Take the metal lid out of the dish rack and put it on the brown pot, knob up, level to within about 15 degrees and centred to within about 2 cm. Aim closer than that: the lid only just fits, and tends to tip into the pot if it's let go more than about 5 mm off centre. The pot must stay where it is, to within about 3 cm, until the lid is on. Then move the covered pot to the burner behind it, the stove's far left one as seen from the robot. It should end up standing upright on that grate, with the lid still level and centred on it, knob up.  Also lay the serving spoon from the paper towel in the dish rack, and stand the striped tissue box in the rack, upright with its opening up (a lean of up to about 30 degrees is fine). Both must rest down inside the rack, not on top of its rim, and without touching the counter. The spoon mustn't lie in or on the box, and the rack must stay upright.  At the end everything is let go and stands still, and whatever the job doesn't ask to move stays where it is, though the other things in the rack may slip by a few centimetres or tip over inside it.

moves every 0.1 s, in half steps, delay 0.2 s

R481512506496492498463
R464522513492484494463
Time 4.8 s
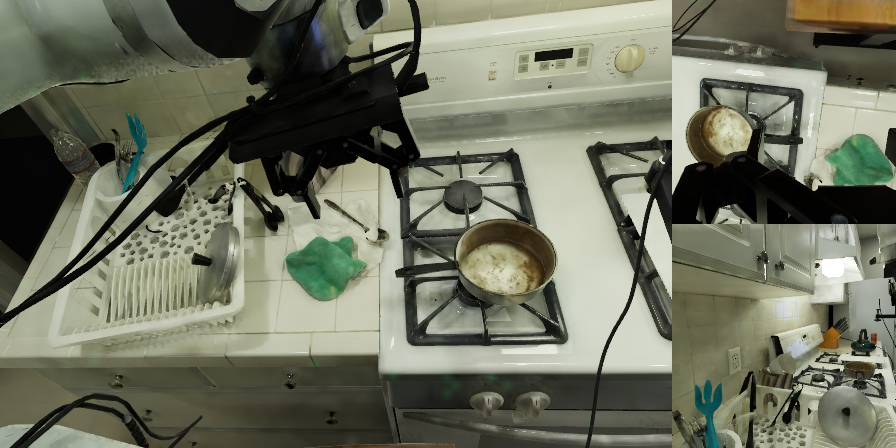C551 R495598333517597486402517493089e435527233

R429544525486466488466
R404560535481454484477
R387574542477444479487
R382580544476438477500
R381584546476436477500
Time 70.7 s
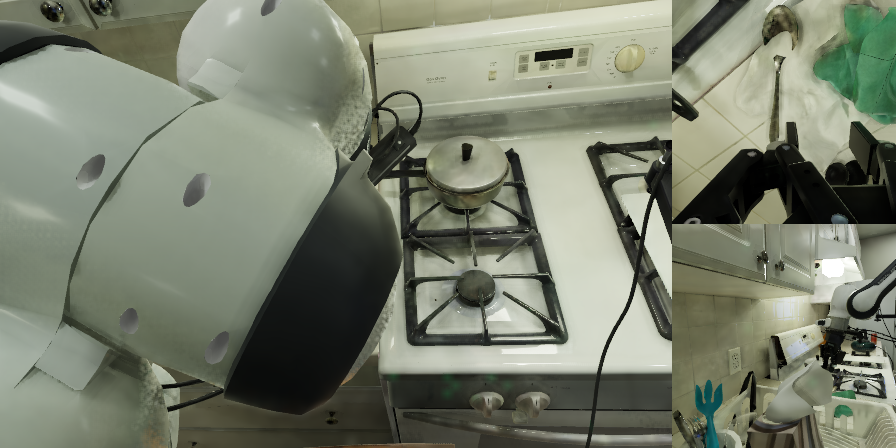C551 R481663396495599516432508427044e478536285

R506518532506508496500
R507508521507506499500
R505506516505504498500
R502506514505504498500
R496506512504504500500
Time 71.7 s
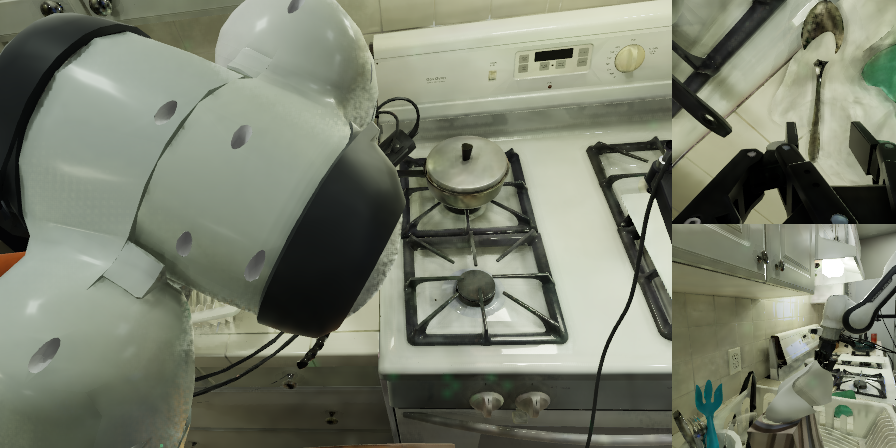C551 R483668402500598519429513431044e479540294

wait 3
R502510496494500499494
R504520497485502499494
R504544497479502501500
R504562497477502502500
R503580499481502502500
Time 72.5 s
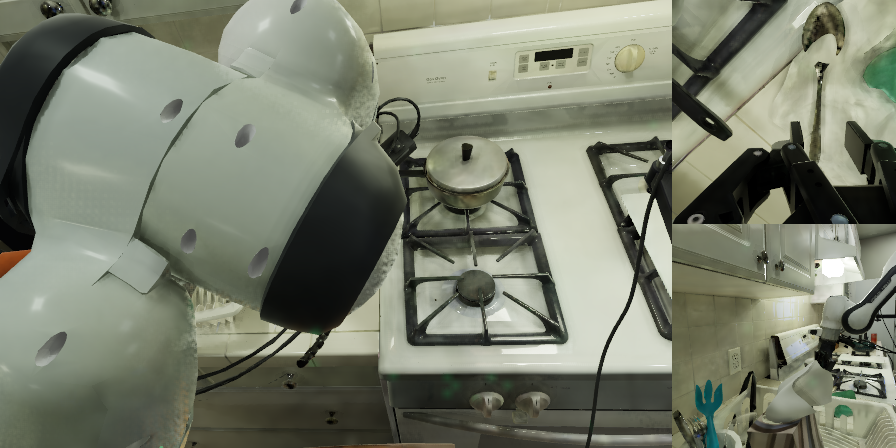C551 R484670402501599516428511431038e480542296

R503590499483502503500
R503586499487502503500
R503576499488502501500
R502556501493500501500
R502540501
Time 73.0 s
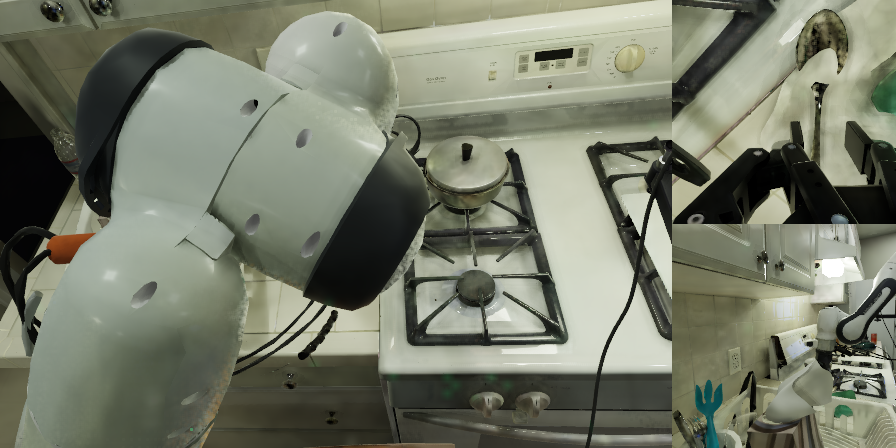C551 R484685402500600508428505431038e484549303

R502524501
R502514501
R502506501
hold
hold
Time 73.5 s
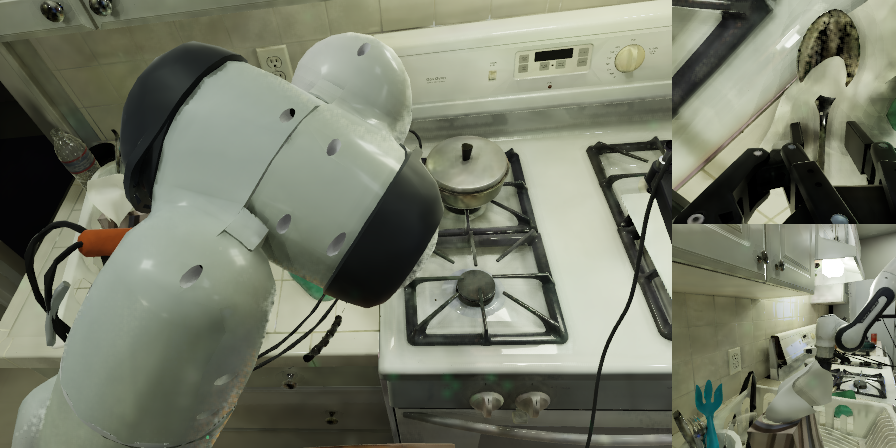C551 R484690402500600506428504431038e486553306

R501500498
R501500498498502499462
R501500498497500501462
R501500498497500501465
R502500496496500500476e493496505
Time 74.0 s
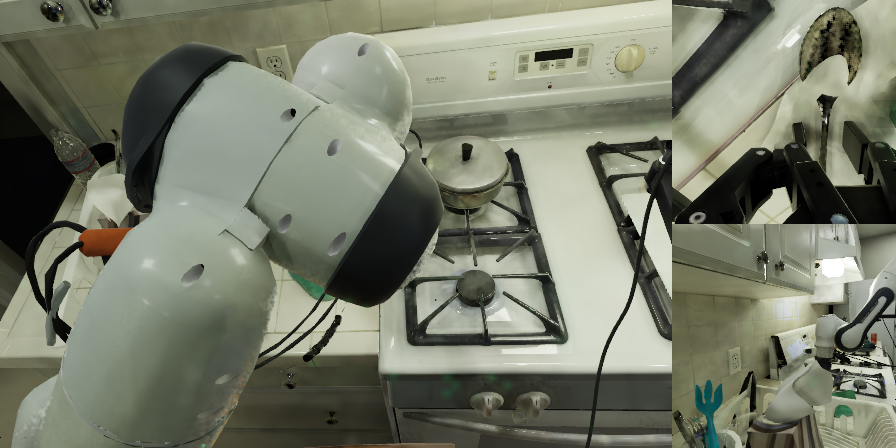C551 R484690402500600507428504431024e486554306

R499500497497500501486e494496504
R497500496497500501493
R497500496497500501494
R498500495497500501494
R498500495
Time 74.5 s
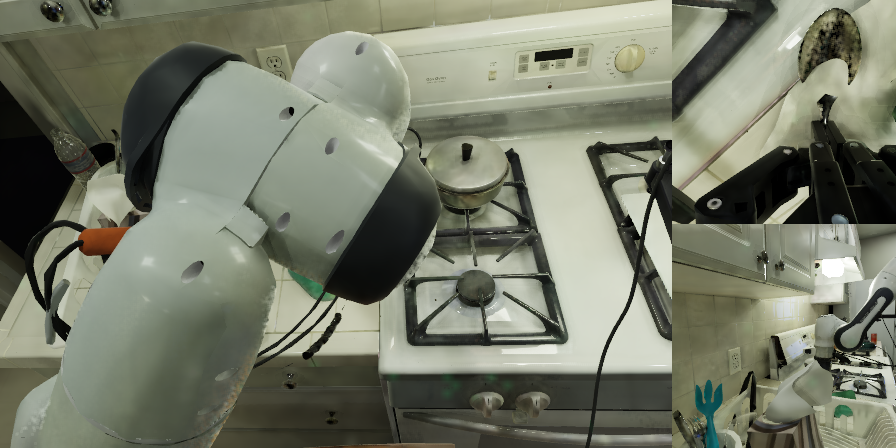C551 R484690402500600506428504431007e486554306

R498500495
R498500495
R498500495
R498500495
R498500495
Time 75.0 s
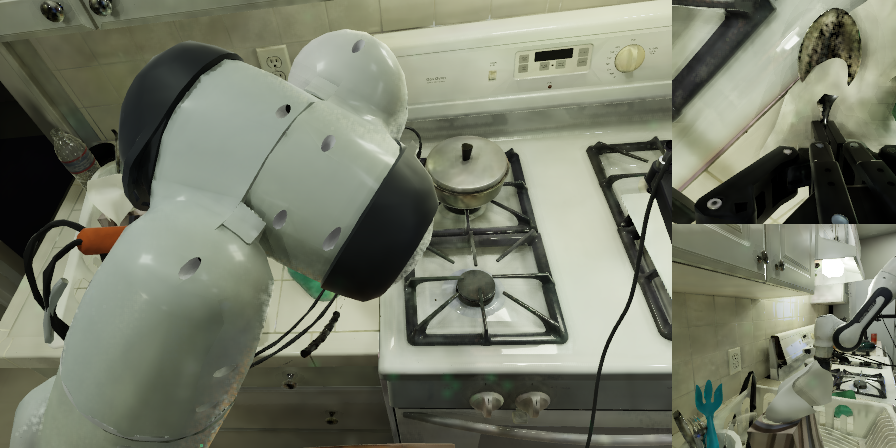C551 R484690403500600505427504431007e485554307

R498500495
R498500495
R498500495
R498500495
R498500495
R500500496
R500500496
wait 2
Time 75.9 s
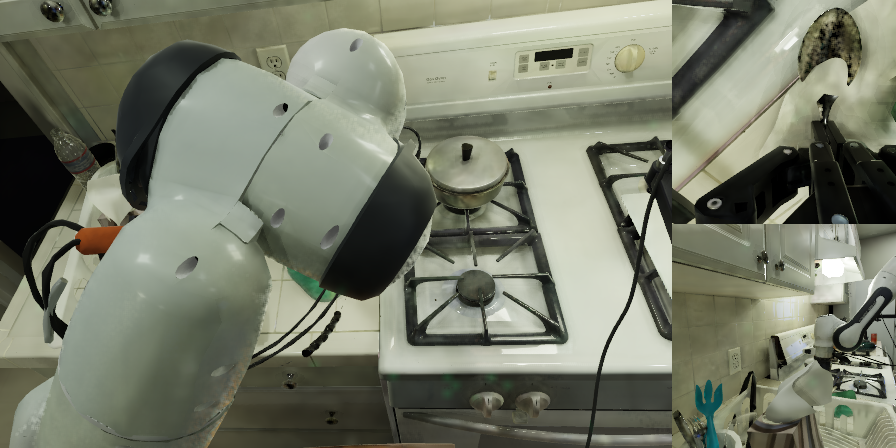C551 R484690402500600505428503431006e485553307

hold
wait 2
R502462496506502501494
R502424492509502500494
R500378487513500500494
R500342487519498498494
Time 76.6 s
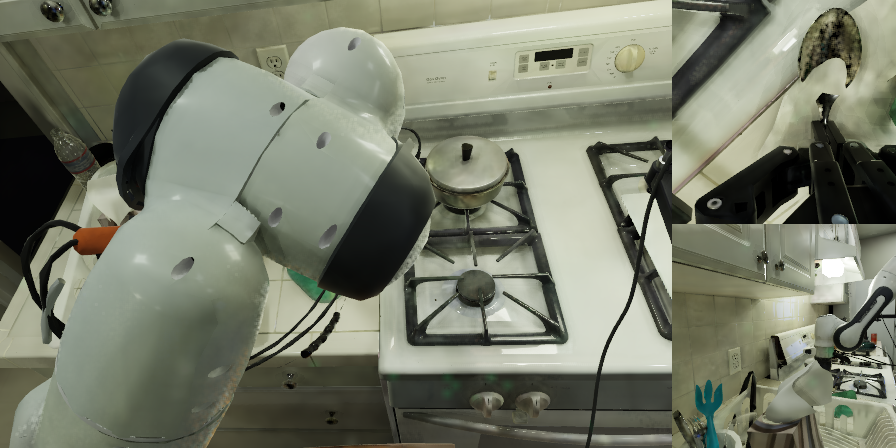C551 R484688401500600504427503431006e483550304

R484330474518492496494
R469332460514486494494
R431364436508474493494
R409392423503464490494e326398422
R428434435499470488494e347424448
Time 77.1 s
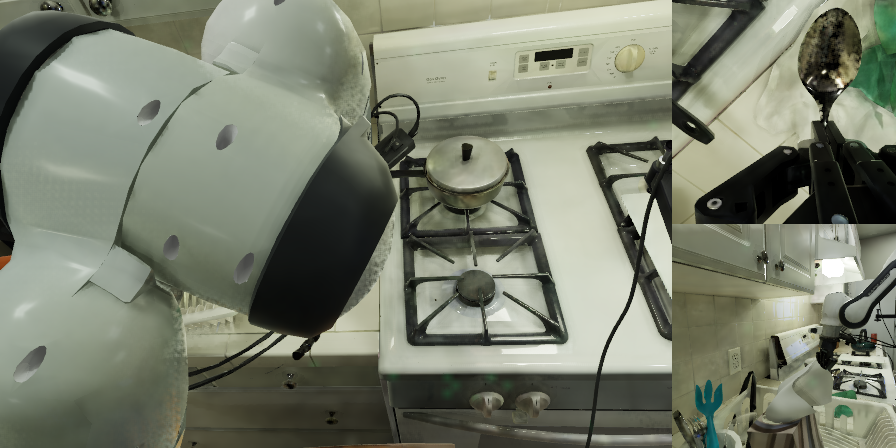C551 R479662397496599513430506428006e474536291

R443458445498472486494
R455480455497474483494
R440484459496468487494
R450486470497472487494e487490469
R419482466497464492494
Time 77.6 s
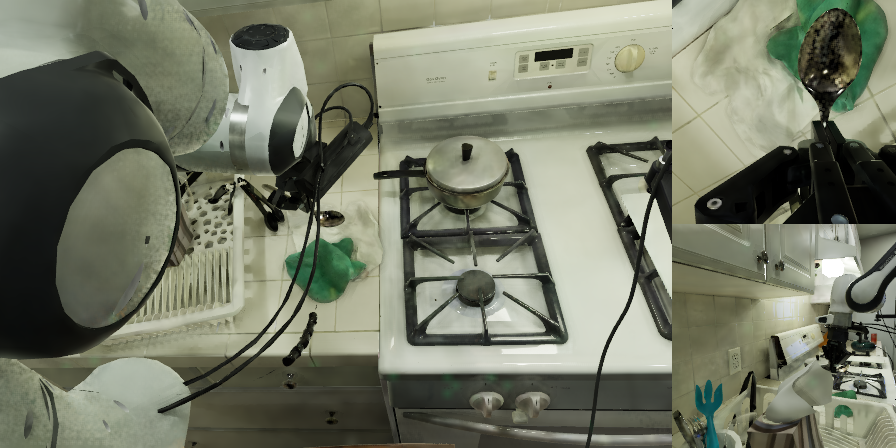C551 R462655383496600508445505417007e455525281

R394470465498458495494
R363460465501454498494
R342452468504452502494
R335450476507452504494e569510456
R333448481510454503494e560510470
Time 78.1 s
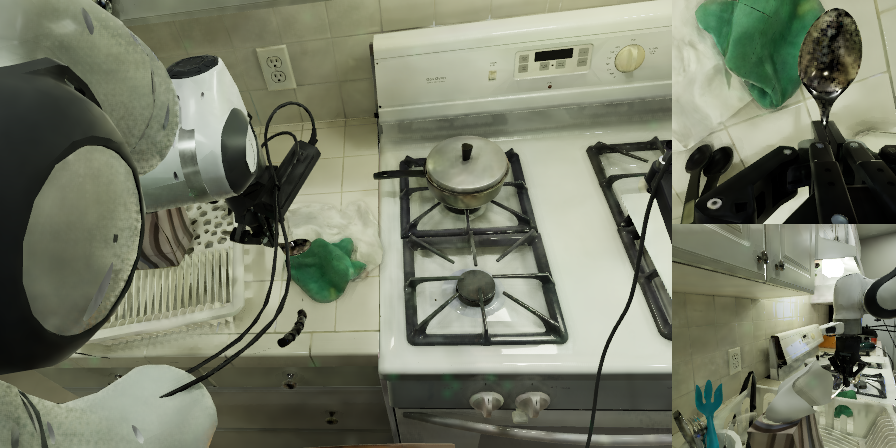C551 R442660368501600497470497405007e453524277

R331450489513456504494
R324450495515458505494
R327470501517460506494
R332490505518462504494
R360522517517470506494
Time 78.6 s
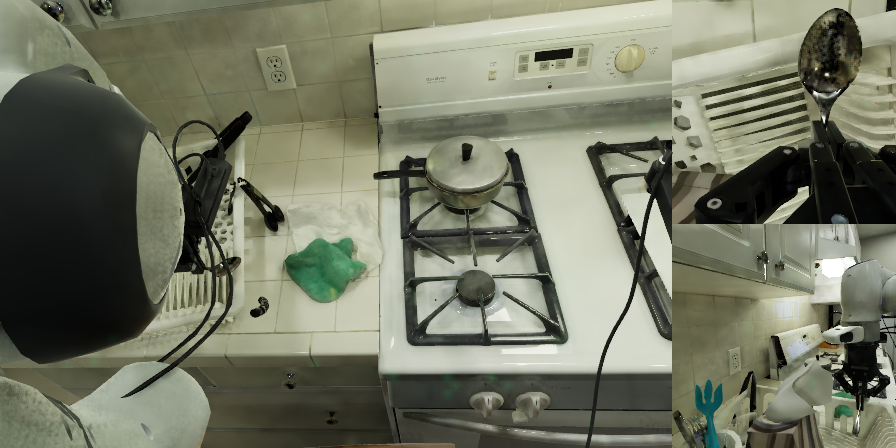C551 R412659357502600496499496400007e454524277

R384550527517478506493
R421576541516484504493
R451592554518488500493
R470586565520490496493e247538510
R479580568521492495493e280550515
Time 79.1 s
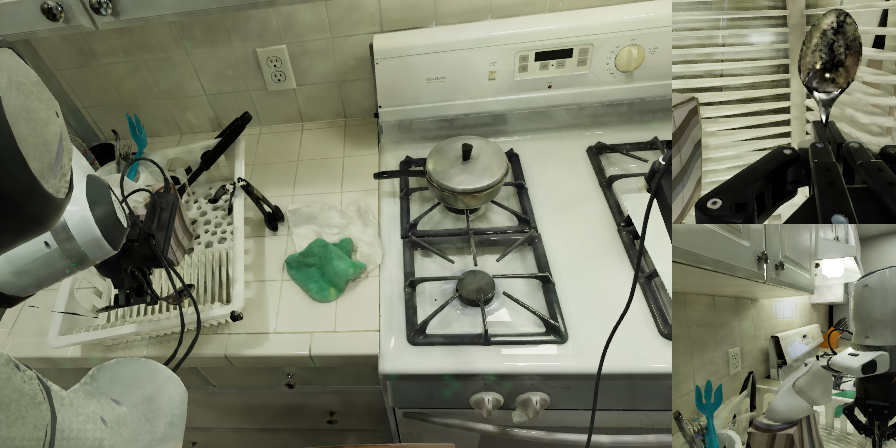C551 R394672350497600494511495401007e435525282

R479566561519490494493e331552521
R478552554514490494493
R472526542510492498493
R464504536508492502493
R459490533506494505493
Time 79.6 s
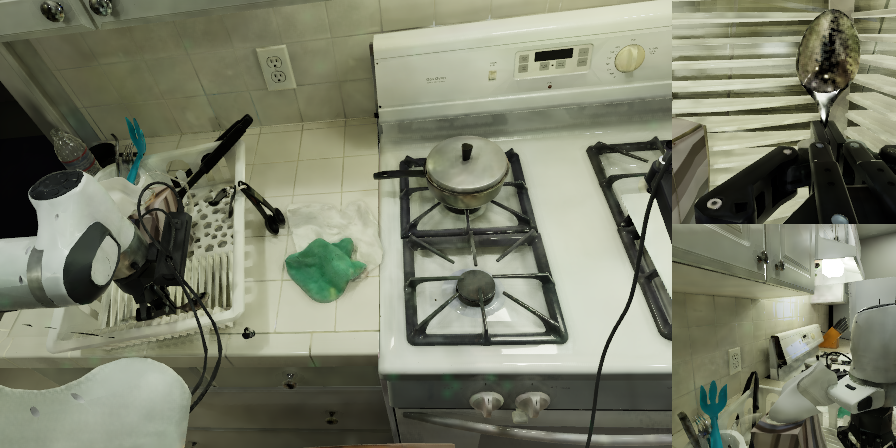C551 R397686355502600500512500401007e407530284

R458486530506494505493
R459486529506494505493
R459486529506494505493
R459486529506494505493
R459486529506494505493
R459482529506494505493
R457480528506494505493
R457480528506494505493
R459480529506494505493
R459480529506494505493
R457480528506494505493
R457480528506494505493
R457480528506494505493
R459480529506494505493
R462482526506494505493
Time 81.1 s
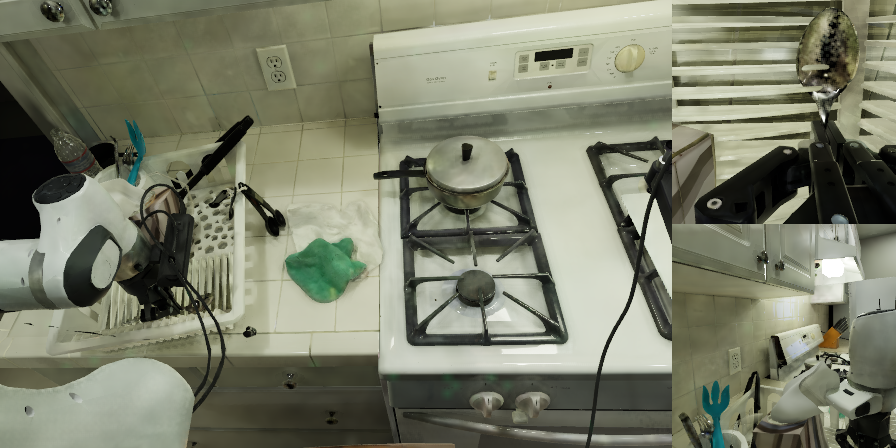C551 R396686355502600501513501401007e404531285

R474484521504496504493
R487490512
R498494504
R503496499
R504498497
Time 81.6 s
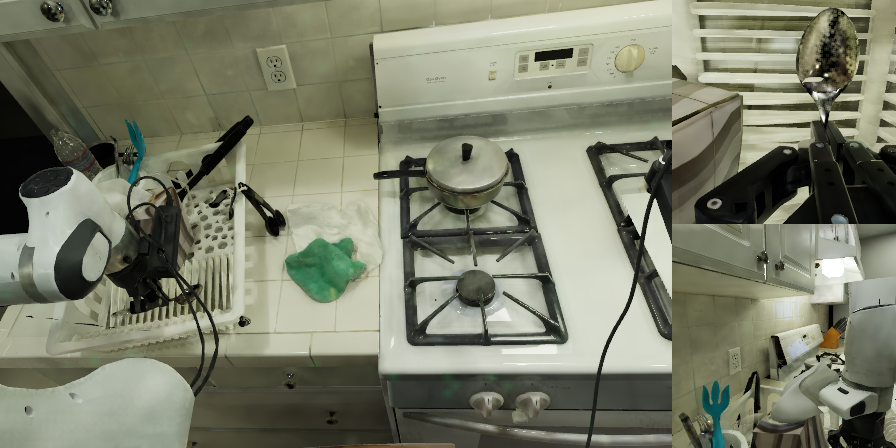C551 R391684359500600503516503401007e404531285

R504498497
R504498497
R502500496
R501500494
R501502494
R501502494
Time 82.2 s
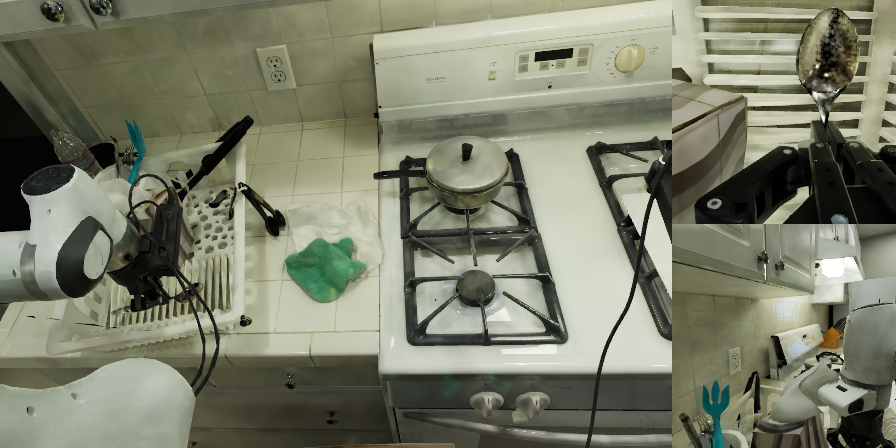C551 R391683359499600503515503401007e405531285

hold
hold
hold
hold
hold
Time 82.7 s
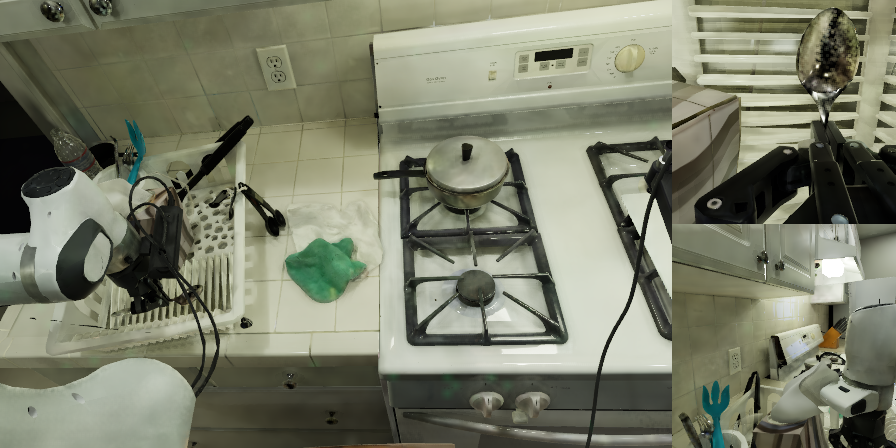C551 R392684359499600503516503401007e405531285

R500502496
R501506489
R501506489500500500517
R500506491500502500517
R500502496500502500516
R498502499500502500506
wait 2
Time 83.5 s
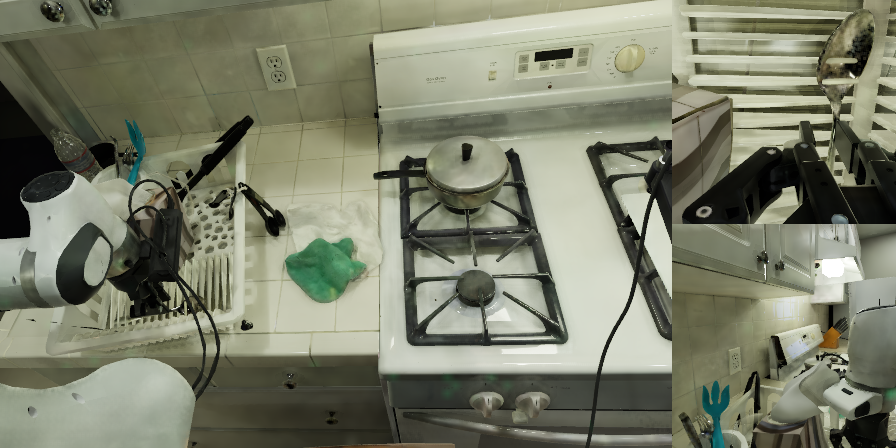C551 R392684357500600503516503401024e405531285

hold
hold
hold
hold
hold
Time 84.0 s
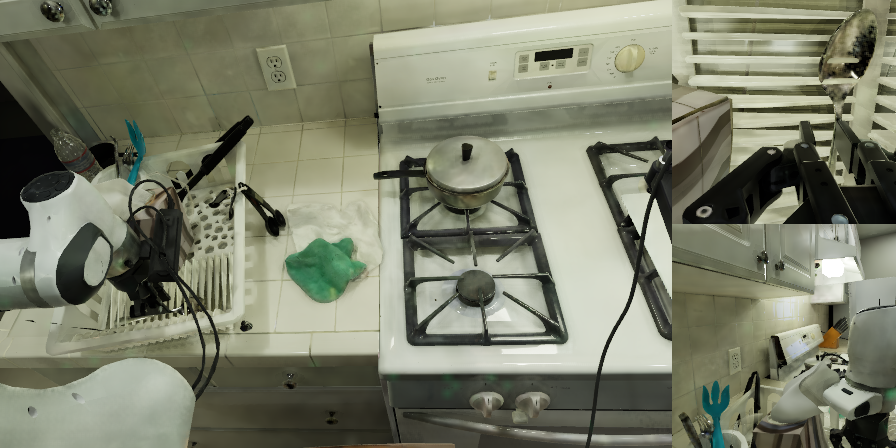C551 R392684357500600503516503401024e406531285

R500484500
R501468498
R501454498
R500446491
R501442485
R502442479494498504500
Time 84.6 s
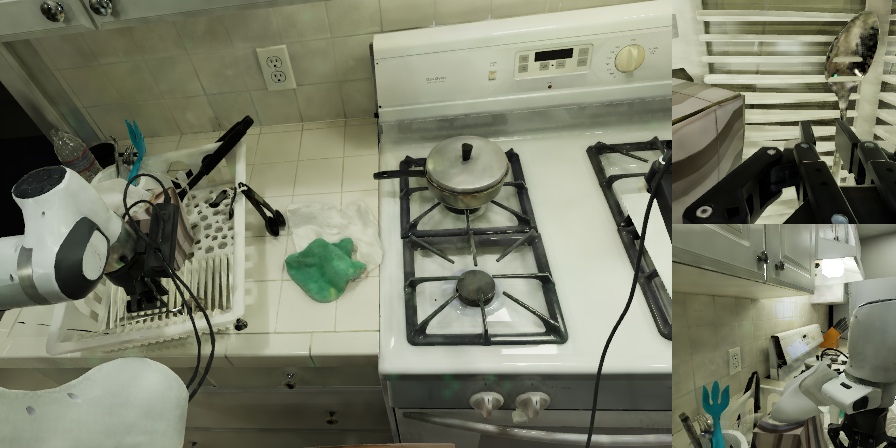C551 R392680359501600506515506401024e410529283

R501444476493500505500
R501448471490500506500
R498450468490500506500e704492530
R499448470489502508500
R503434472492502507539
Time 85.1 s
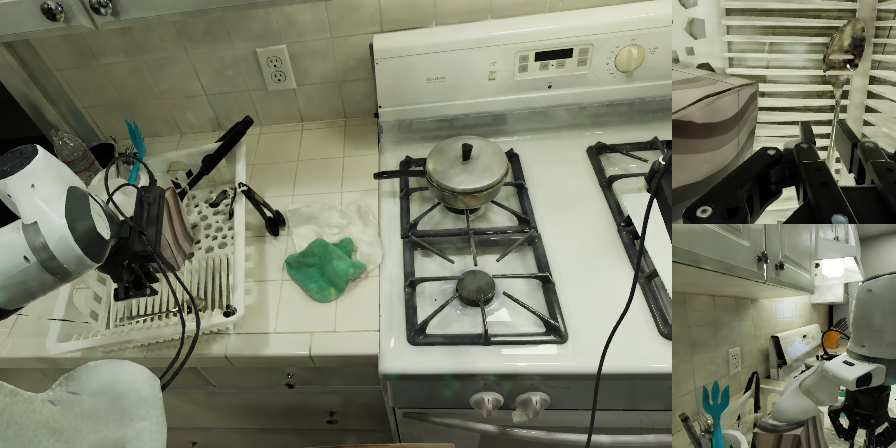C551 R391670358502600507516506401024e430524281

R507426472496500504539
R511418465497500501536
R513414460498500499525
R515412452499500497516
R519414449501500498505
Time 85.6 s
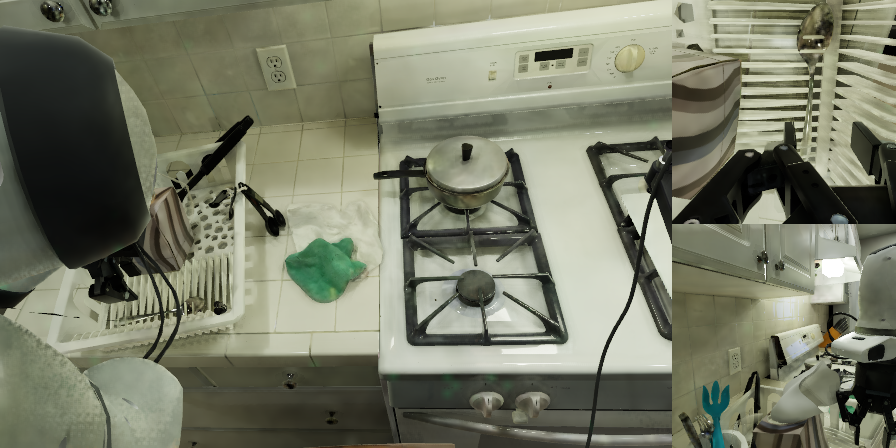C551 R389658352498600503515504401057e456526280

R522438464
R526464479
R529486492
R530498499500500491500
R529502501501500489500
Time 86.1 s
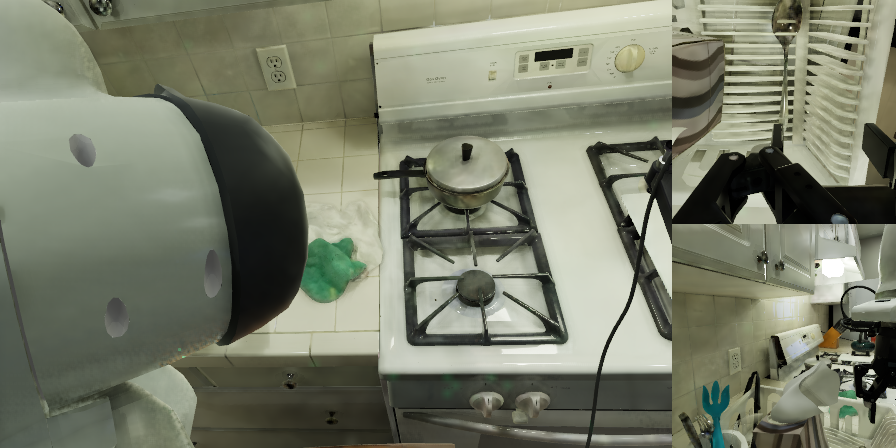C551 R388647346495600503515504401062e470529274

R522502504502500492500e508504502
R515500505501500494500e505504503
R509500504
R503500504
hold
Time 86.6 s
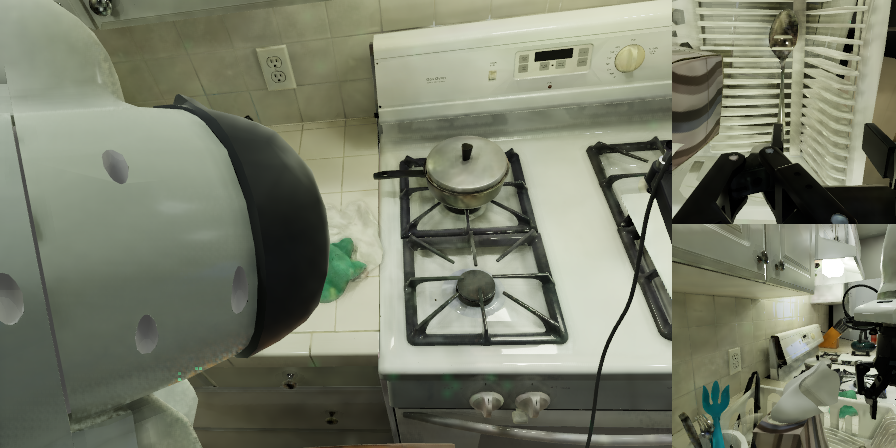C551 R391647346500600504515504401062e472530273

R498500504
R498498504
R496498503
R495498502
R496498503
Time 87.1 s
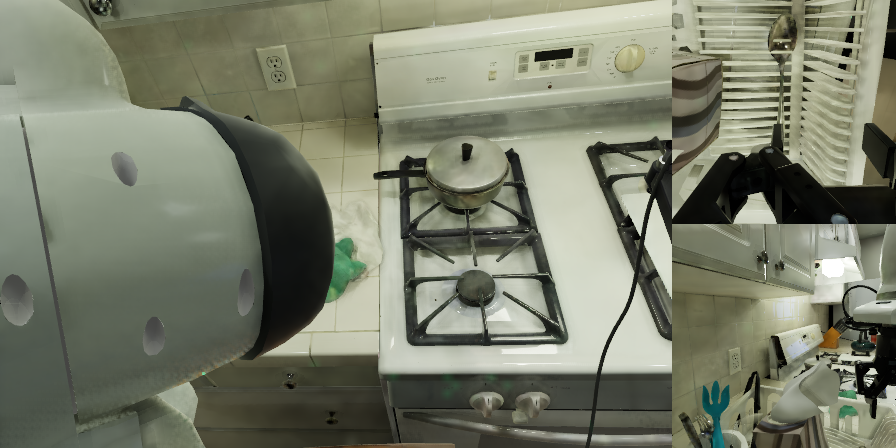C551 R392647346499600503515503401062e473530273

hold
hold
hold
hold
hold
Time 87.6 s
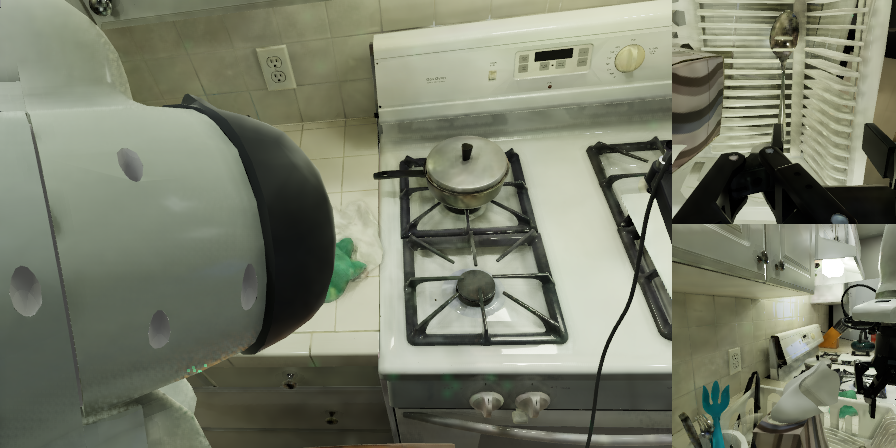C551 R391647346499600503515503401062e473530274

hold
hold
hold
hold
hold
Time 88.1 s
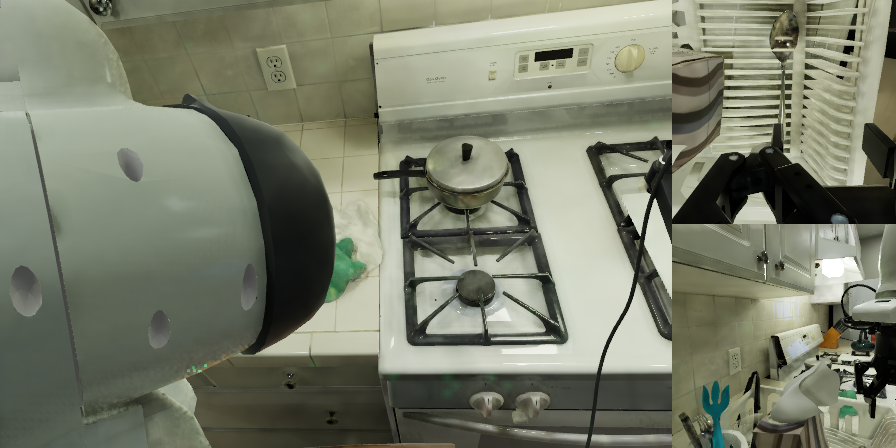C551 R391647346499600503515503401062e473530274

hold
hold
hold
hold
hold
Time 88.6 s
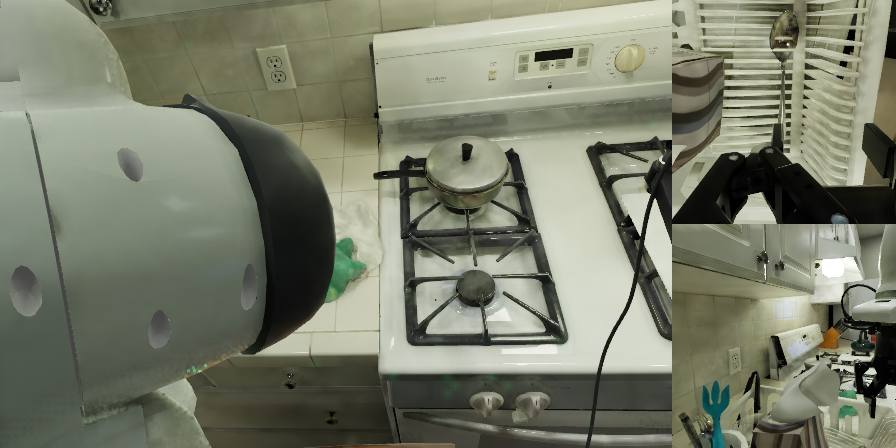C551 R391647346499600503515503401062e473530274

done
